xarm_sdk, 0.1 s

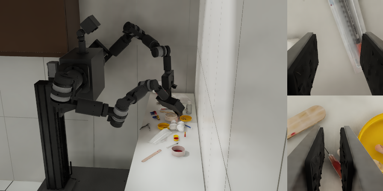R 549 57 20, 47 47 -75, 72 -70 0, 11. L 482 183 74, 7 -2 -100, -18 -98 0, 30. Camera 526 -1776 800, -10 93 -34, 99 10 0
right.set_servo_cartesian([549.1, 56.6, 19.8, 179.6, -41.7, 46.0])
right.set_gripper_position(104)
left.set_servo_cartesian([481.6, 182.6, 74.2, 179.8, -4.0, -10.4])
left.set_gripper_position(296)

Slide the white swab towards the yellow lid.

right.set_servo_cartesian([548.4, 58.4, 18.9, 179.9, -41.3, 45.8])
right.set_gripper_position(93)
left.set_servo_cartesian([481.8, 182.7, 74.4, 179.8, -4.0, -10.5])
left.set_gripper_position(297)
